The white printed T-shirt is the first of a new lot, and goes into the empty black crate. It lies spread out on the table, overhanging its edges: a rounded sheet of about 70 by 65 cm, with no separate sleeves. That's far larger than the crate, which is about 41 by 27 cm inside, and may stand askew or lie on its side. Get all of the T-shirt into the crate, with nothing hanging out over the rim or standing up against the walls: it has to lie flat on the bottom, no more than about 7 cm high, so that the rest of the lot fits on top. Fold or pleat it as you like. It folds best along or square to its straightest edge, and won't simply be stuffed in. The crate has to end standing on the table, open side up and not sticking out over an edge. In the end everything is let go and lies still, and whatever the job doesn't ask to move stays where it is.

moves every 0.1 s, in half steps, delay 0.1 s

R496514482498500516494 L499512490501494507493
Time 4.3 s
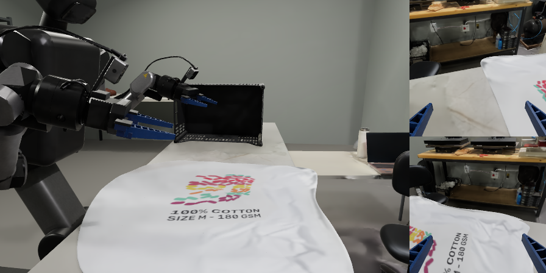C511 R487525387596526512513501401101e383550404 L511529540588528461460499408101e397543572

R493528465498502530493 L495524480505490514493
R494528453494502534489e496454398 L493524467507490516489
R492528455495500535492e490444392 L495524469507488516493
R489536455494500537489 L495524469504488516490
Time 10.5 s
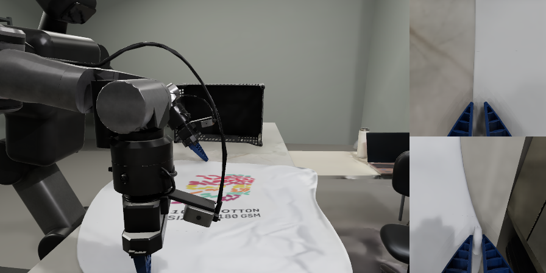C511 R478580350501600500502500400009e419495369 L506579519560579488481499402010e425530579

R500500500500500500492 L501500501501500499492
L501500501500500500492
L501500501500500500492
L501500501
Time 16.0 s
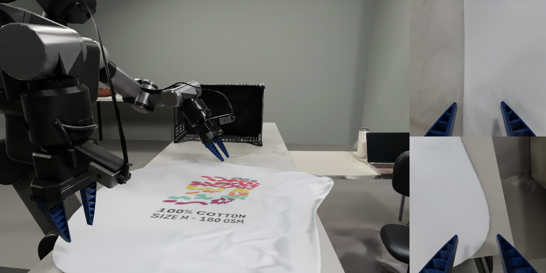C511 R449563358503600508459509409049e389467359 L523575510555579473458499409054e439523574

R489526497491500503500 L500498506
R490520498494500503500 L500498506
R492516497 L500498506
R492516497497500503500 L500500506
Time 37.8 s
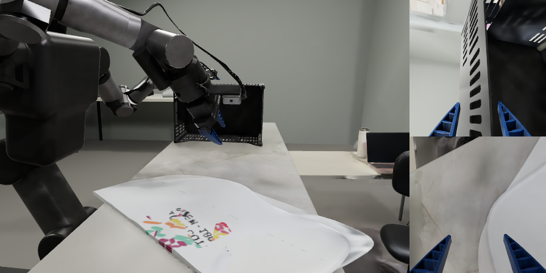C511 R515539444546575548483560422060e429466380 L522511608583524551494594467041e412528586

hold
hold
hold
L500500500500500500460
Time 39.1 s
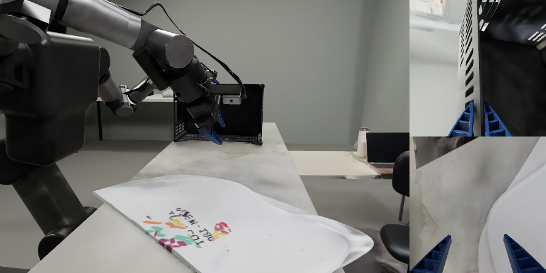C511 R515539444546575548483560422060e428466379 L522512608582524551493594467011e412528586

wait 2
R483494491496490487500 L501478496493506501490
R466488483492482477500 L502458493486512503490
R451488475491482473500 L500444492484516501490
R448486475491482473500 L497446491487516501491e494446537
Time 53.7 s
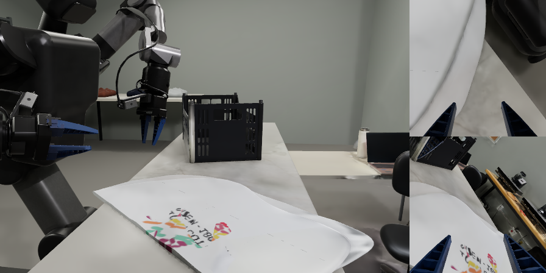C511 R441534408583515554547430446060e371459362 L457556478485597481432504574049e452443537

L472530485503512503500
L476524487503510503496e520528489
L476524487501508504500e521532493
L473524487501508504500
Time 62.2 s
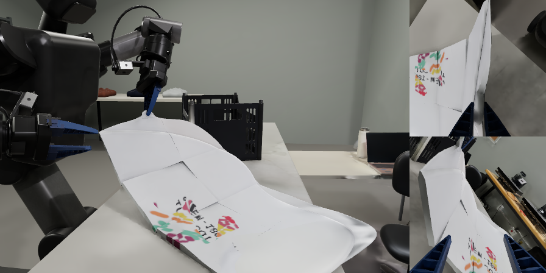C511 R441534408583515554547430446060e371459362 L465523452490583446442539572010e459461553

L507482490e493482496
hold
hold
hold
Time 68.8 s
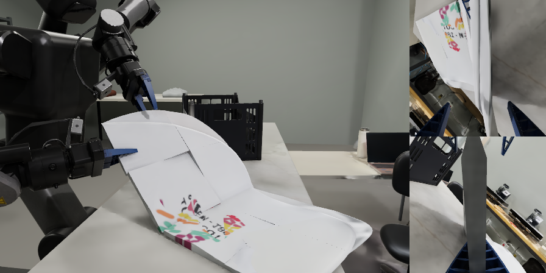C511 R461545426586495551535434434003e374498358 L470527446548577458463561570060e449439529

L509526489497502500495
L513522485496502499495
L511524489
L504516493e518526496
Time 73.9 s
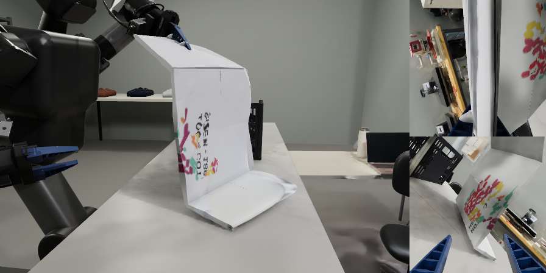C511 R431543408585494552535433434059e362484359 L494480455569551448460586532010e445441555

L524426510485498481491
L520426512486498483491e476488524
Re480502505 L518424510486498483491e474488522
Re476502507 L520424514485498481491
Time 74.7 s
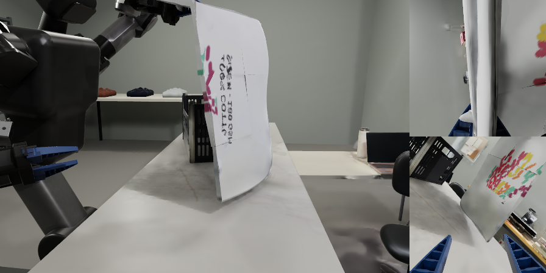C511 R431542408586493551534433434059e359484360 L502451460580520443485598512010e440440563

Re477502508 L507422516485498479491
Re474504508 L508424517483498480491
L505426517483498480491
L508428517486496480491e487496510
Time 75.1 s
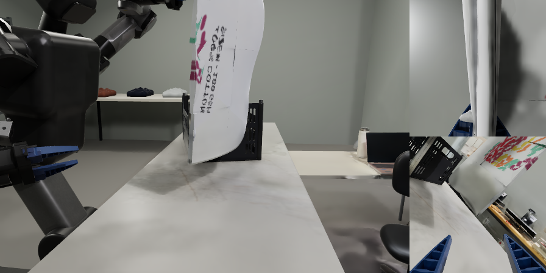C511 R431543408586493551534433434059e357484360 L504436463582501443499600501010e438440566

L507428521488496481491e486494508
L504424527488494481491
Re476504510 L504424530488494481491
Re473506509 L500426531489494483491
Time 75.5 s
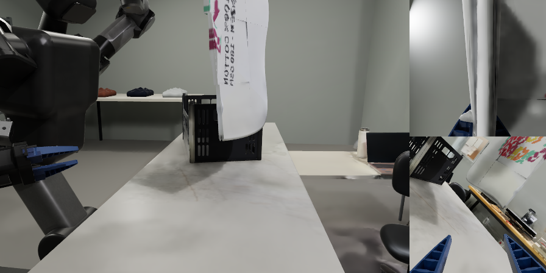C511 R431543408585493552535434434059e356485361 L505422467583486446512599493010e436440568

L498428535489492483491
L497426537489492483491
L497430540490492484491
L497430542492492486491
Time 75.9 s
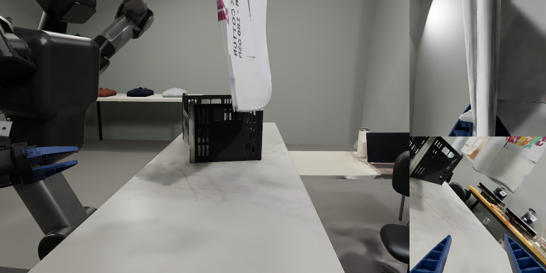C511 R431543408586493551534433434059e354485362 L505410473583475451522597488010e435440569

Re477504511 L494432542492492486491
Re474506511 L492444555492488489491
L492460566493486493491
L492468569496486496491
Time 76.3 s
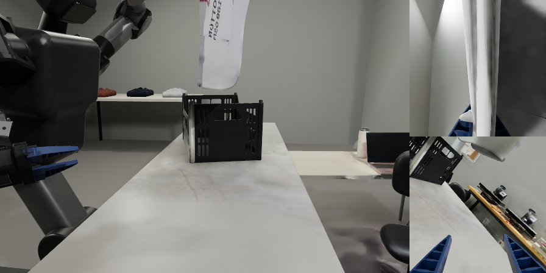C511 R431542408586493551534433434059e352485363 L504398485585465460532594485010e431440573

L492480569499486499491e468504528
L490490573499484501491
L493498576499482501491
Re483506508 L492498575499484501491
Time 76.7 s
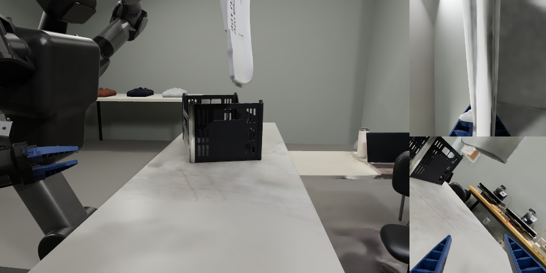C511 R431543408585493551534433434059e351485363 L503396499589465470533594488010e426442578

Re481506510 L492500575500484503491
L490498576500484503491
L492498575501484501491
L492496575500484500491
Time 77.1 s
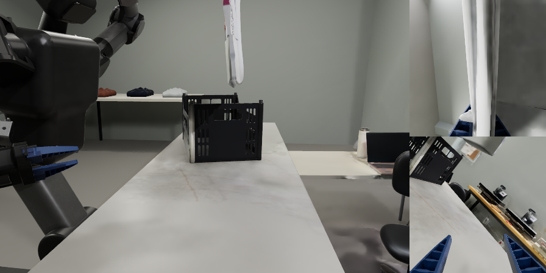C511 R431543408586493551534433434059e349486364 L502397513592467479532595492010e422445583

L492498575499486501491
L490498573499486501491
L489498575499484501491
L490498573500484503491
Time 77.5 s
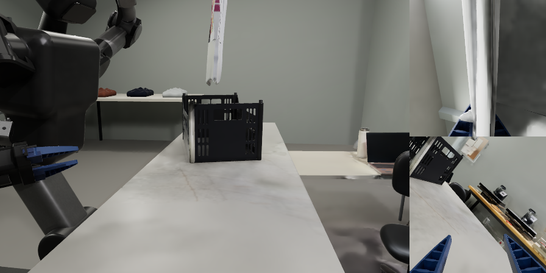C511 R431543408585493551534433434059e349486364 L501397530595469491531595497010e418449589

L490498573500484503491
Re489504505 L490496576499484501491
Re487504507 L490496571499486501491
L495498547499492501491
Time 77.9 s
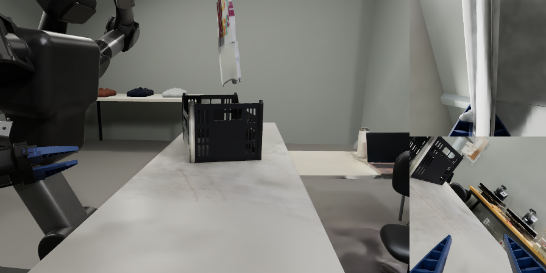C511 R431543408586493551534433434059e348486365 L499397544596471502529596501010e415453592

L494498537497494500491
L494498537500492500491
L494496537500492500491
L495496530500494500491
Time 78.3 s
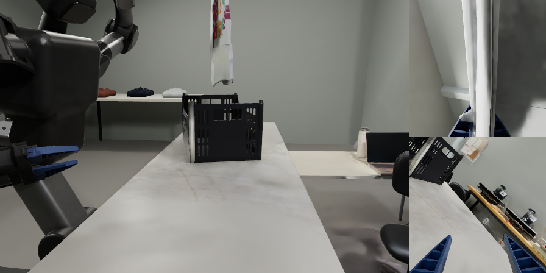C511 R431543408585493551534433434059e347486365 L498397551596472506528596502010e413455593

L495498524
L497498520497496500491
L497496514
L496496513500498500491
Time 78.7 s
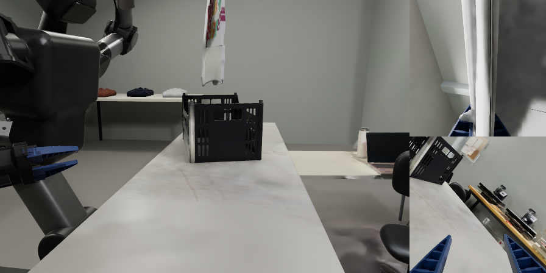C511 R431543408585493551534433434059e347486365 L498397555596473509527596502010e412456594

L496496513
L497496514499498499491
L497496511
L498498507
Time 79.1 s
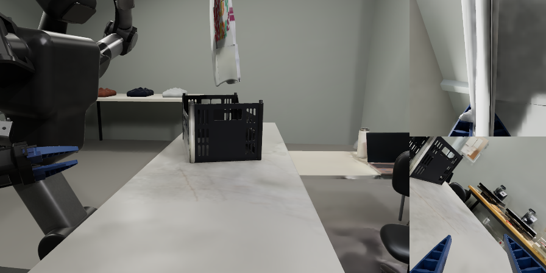C511 R431543408585493551534433434059e347486365 L498397557596473511527596503010e412457594

L499498504
hold
hold
hold
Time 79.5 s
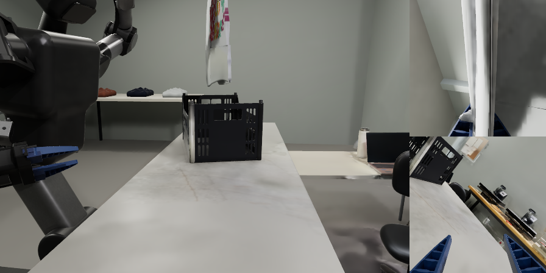C511 R431543408585493551534433434059e347486365 L498397558596473511527596503010e412457595

hold
hold
hold
hold
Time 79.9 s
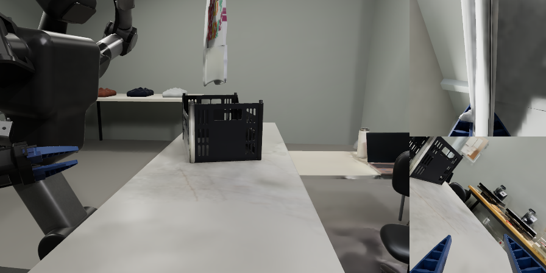C511 R431543408585493551534433434059e347486365 L498397558596473511527596503010e412457595

hold
hold
hold
hold
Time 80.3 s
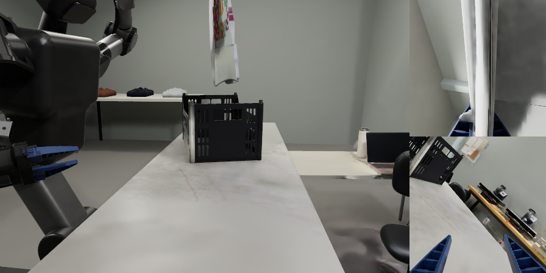C511 R431543408585493551534433434059e347486365 L498397558596473511527596503010e412457595

hold
hold
hold
hold
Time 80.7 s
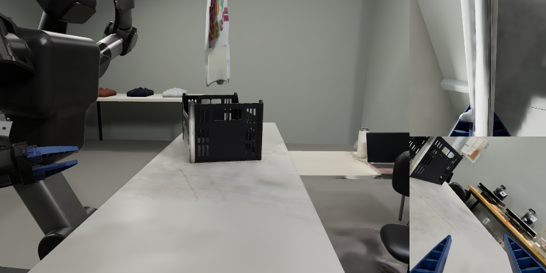C511 R431543408585493551534433434059e347486365 L498397558596472511527596503010e412457595

hold
hold
hold
hold
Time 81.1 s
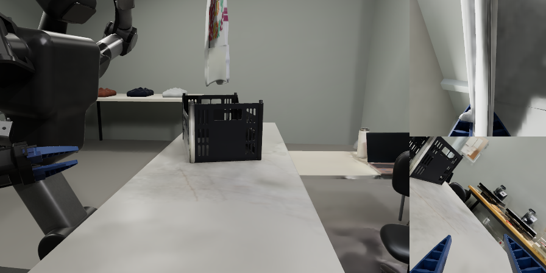C511 R431543408585493551534433434059e347486365 L498397558596472511527596503010e412457595

hold
hold
hold
hold
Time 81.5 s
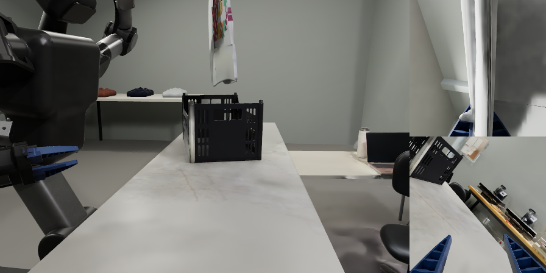C511 R431543408585493551534433434059e347486365 L498397558596472511527596503010e412457595

hold
hold
hold
hold
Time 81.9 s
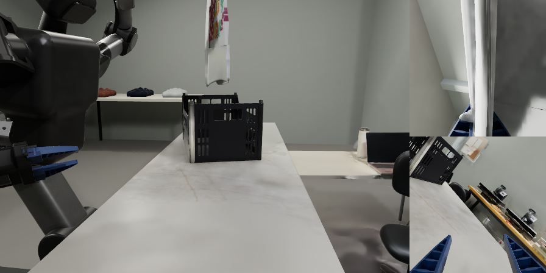C511 R431543408585493551534433434059e347486365 L498397558596472511527596503010e412457595

hold
hold
hold
hold
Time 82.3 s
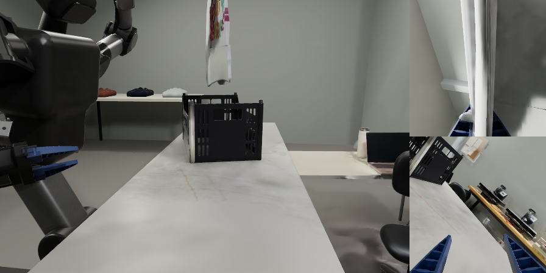C511 R431543408585493551534433434059e347486365 L498397558596472511527596503010e411457595

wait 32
L493530498500498508491
L484560498500496517491
L483562497500498517491
L483560497497500517491
L483568497497500520491
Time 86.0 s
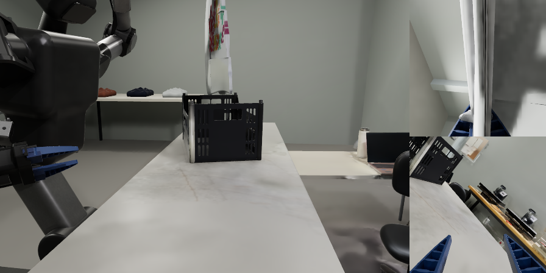C511 R431543408585493551534433434059e347486365 L495409558598484512516599502010e410459596

L485564496500500517491
L485564496498500516491
L485570496498500518491
L486564497498498518491
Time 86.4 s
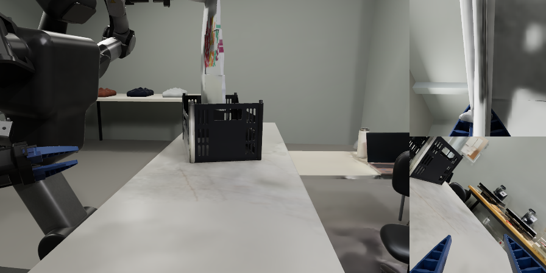C511 R431543408585493551534433434059e347486365 L492423557599497512503600501010e408461597

L490564498498498518491
L494574500498500521491
L497570503498500521491
L500568503497498520491
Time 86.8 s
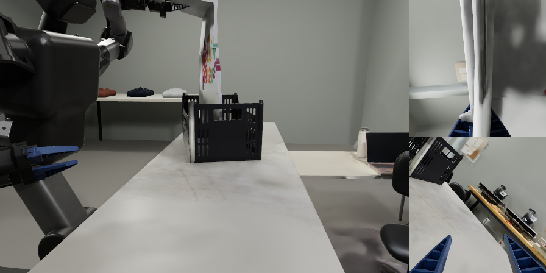C511 R431543408585493551534433434059e347486365 L490436556599511512490599499010e405462598

L504574501498498521491
L504570501500500520491
L520566503498500521491
L535566505497500523491
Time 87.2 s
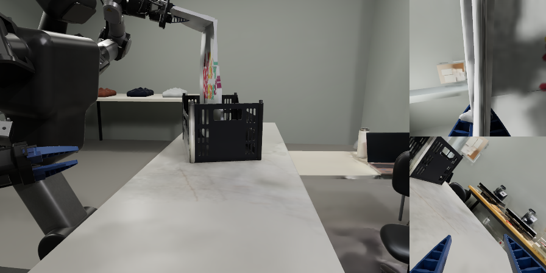C511 R431543408585493551534433434059e347486365 L491448557596523512477597497010e404463598

L534556506498498521491
L542542506498498518491
L551538506498500518491
L549540508498500518491
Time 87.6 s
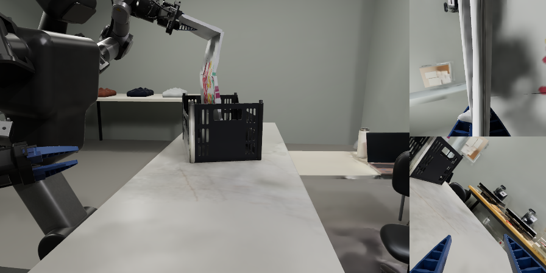C511 R431543408585493551534433434059e347486365 L500457558593536512465593496010e407461597

L528524506498498510491
L523518503500498508491
L525516503500500508491
L525518503500500508491
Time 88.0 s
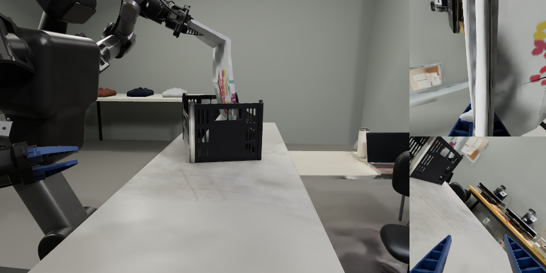C511 R431543408585493551534433434059e347486365 L506460559590541512459591495010e410459596

L520516503498500507491
L517514500
L516512502500500506491
L513512502501500507491
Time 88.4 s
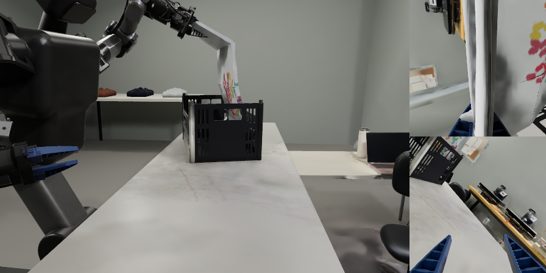C511 R431543408585493551534433434059e347486365 L509461559589544511457590494010e412458595

L513512502
L513514502500500506491
L510510502
L503508500
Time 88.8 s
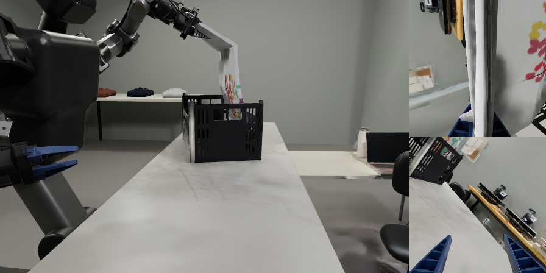C511 R431543408585493551534433434059e347486365 L512463560588546511454589494010e413458595

L501506499
L501506499
L501506499
L500506500
hold
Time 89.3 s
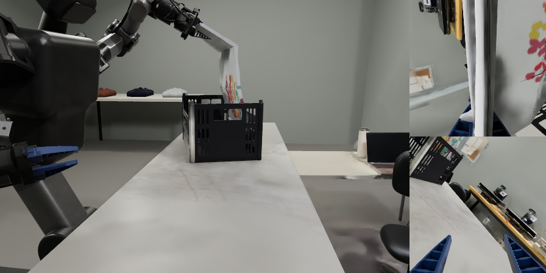C511 R431543408585493551534433434059e347486365 L512463560588547511454588494010e414458595

hold
hold
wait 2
L520522500499500504491
L544542502498500507491
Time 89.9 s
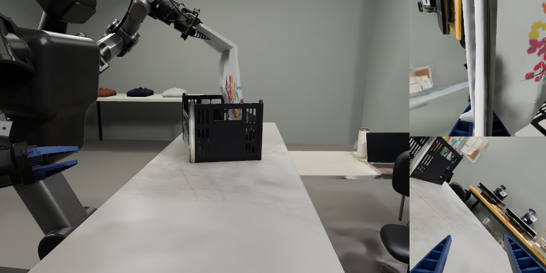C511 R431543408585493551534433434059e347486365 L513465559587548511453588494010e414457594

L540540503498500507491
L540538506500500508491
L549542508498500510491
L539538509498498507491
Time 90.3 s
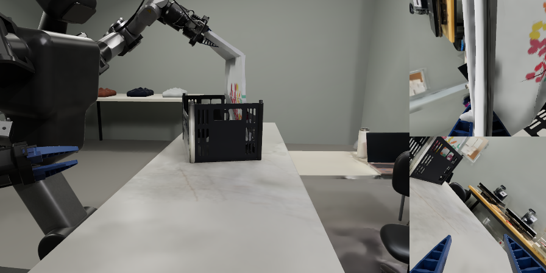C511 R431543408585493551534433434059e347486365 L521472560585552510448585494010e418457593

L539536509500498506491
L551540506500500506491
L540536506500500506491
L541532508
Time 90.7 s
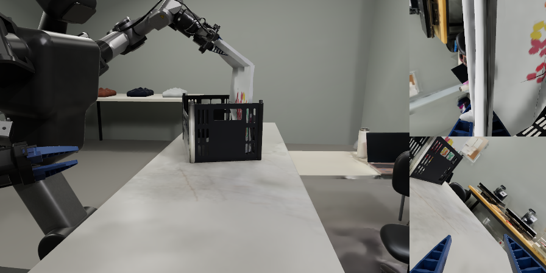C511 R431543408585493551534433434059e347486365 L531481561582556510444583493010e424456590

L555534508
L544532508
L542530509501498499491
L547526508
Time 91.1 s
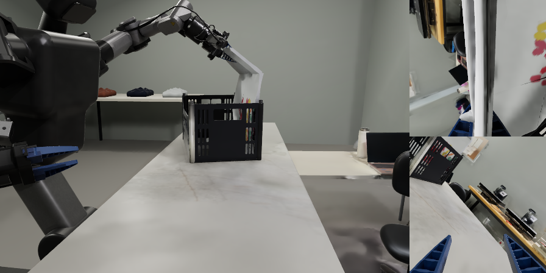C511 R431543408585493551534433434059e347486365 L541486562583555510445583493010e428457588

L544530508501500499491
L524518507
L520514506
L521512505500498497491
